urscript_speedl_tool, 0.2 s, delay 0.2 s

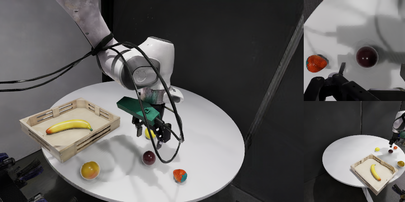R 38 423 497, 1 100 -4, -76 3 65, 83. Camera 532, 5 46 88, 99 -12 0

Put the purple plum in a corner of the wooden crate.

speedl(in_tool([0.000, -0.001, 0.005, 0.01, 0.00, -0.02]), a=5)
rq_move(2)
